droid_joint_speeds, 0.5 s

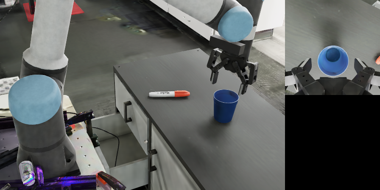R joints -196 -74 105 -114 -95 142, 533 -35 466, -14 -5 -99, -39 92 0, 85. Camera -57 -726 1023, 35 76 -56, 91 -42 0

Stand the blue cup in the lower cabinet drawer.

[0.01, 0.05, 0.00, -0.04, -0.02, 0.02, 0.00]
